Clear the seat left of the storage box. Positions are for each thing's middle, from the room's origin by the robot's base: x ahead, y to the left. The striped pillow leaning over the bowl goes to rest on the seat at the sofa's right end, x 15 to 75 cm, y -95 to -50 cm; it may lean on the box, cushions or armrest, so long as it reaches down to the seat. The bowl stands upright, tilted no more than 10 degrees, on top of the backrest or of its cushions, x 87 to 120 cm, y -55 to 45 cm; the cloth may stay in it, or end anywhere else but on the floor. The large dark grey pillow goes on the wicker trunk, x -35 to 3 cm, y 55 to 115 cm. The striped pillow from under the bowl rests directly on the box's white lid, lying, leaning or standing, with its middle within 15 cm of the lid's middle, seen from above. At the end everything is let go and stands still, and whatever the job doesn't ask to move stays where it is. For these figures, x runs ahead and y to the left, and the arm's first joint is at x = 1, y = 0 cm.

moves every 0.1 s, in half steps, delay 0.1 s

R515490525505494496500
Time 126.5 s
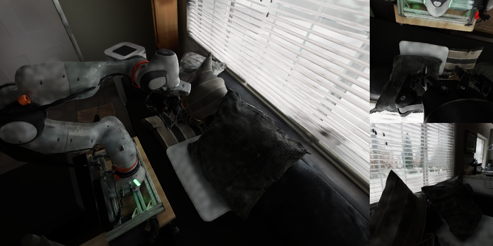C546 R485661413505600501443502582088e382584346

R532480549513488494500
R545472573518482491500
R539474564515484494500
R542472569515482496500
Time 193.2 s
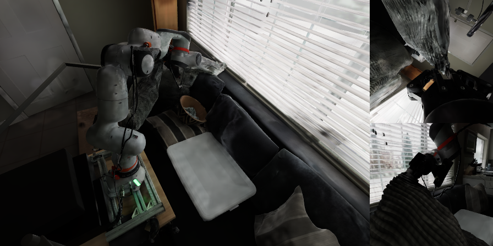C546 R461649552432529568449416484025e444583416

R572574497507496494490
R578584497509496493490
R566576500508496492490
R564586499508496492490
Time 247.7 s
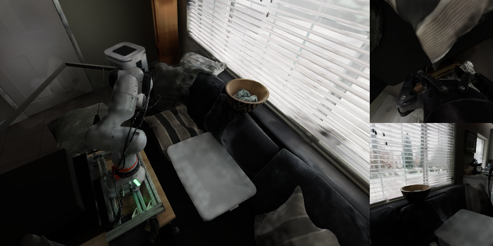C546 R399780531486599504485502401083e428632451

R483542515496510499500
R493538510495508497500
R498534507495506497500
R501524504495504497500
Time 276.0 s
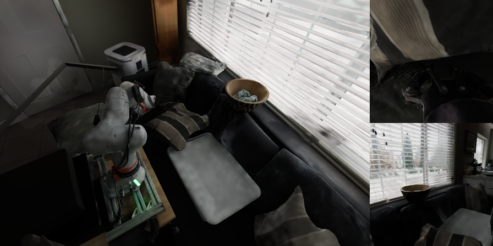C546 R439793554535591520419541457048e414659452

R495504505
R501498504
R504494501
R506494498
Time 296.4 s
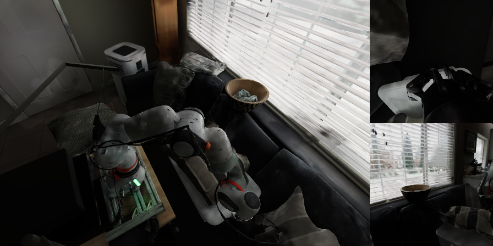C546 R564775321496600500403496477027e501622360

R510502491500498492500
R510502493500498492500
R509504493500498492500
R505504495500498494500
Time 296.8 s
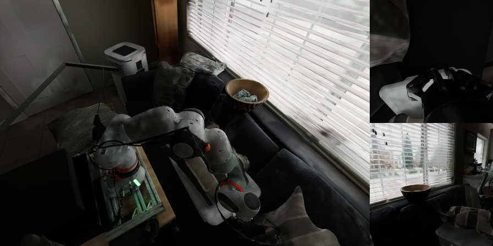C546 R565775320498600500403498477027e501623359

R501502496
hold
hold
hold
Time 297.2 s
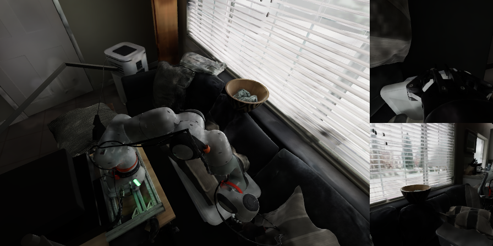C546 R565776319500600500403500476027e501623359

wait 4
R494500508
R490502515
R487502520
R486502523
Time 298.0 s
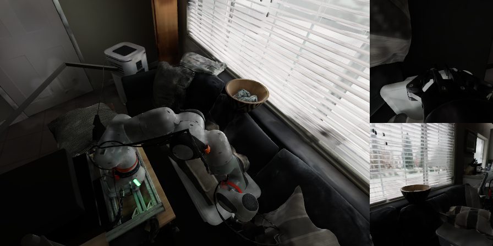C546 R565776321500600501403500476027e501623359

R484498523
R485496521
R485492521
R484490523
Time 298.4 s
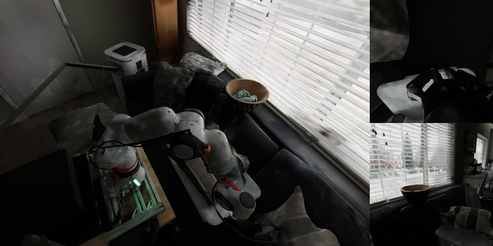C546 R563778323500600500403500476027e501623360

R485486519
R483484521
R481484522
R485482519
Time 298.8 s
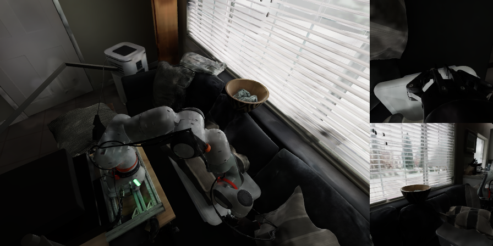C546 R561778325500600500403500476027e501623361

R485482519
R481484522
R480486524
R477486529
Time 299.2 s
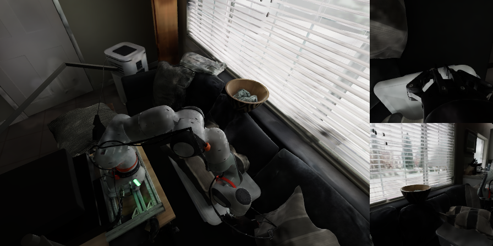C546 R560778326501600499403501476027e501622361

R476488532
R474488534
R478490531
R481490528
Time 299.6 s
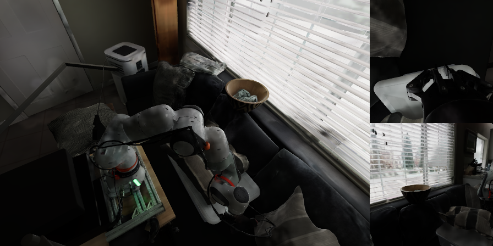C546 R559777327501600499403501476027e500620362

R484490525
R488490522
R488492522
R489492520
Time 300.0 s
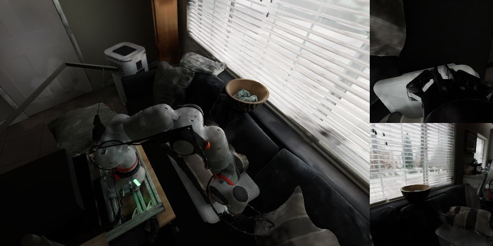C546 R558777328501600499403501476027e500620362

R492492515
R496494509
R499496502
hold
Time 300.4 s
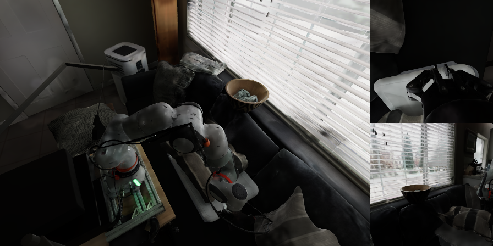C546 R557776331501600500403501475027e500618363

hold
hold
R501502496
R501502496
